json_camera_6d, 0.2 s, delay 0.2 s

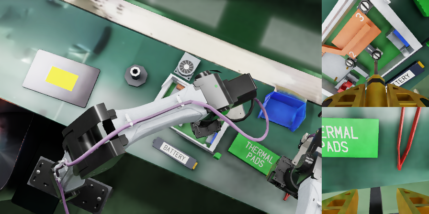R 299 179 946, 0 23 97, 86 50 -12, 36. L 100 36 979, 1 24 97, 24 94 -24, 19. Camera 1064, 0 -24 -97
{"right": {"position": [0.299, 0.179, 0.946], "rotation": [0.514, -0.833, 0.202, 0.857, 0.501, -0.119], "gripper": 0.036}, "left": {"position": [0.100, 0.036, 0.979], "rotation": [0.971, -0.233, 0.051, 0.238, 0.941, -0.239], "gripper": 0.019}}

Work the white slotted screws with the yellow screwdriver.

{"right": {"position": [0.299, 0.179, 0.946], "rotation": [0.513, -0.834, 0.202, 0.858, 0.500, -0.117], "gripper": 0.036}, "left": {"position": [0.101, 0.037, 0.984], "rotation": [0.971, -0.232, 0.055, 0.238, 0.942, -0.238], "gripper": 0.005}}
